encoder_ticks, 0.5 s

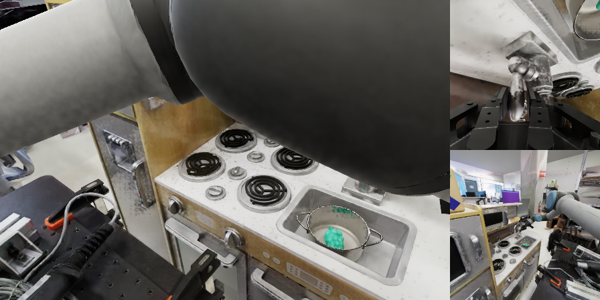R joints -218 -15 49 -110 -38 85, 831 -237 86, 37 70 -60, -81 57 16, 24. Camera 200 -308 507, 62 56 -55, 65 -76 -5
-435,1873,2602,794,1611,3018,24

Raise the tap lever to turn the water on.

-436,1866,2607,795,1610,2997,24
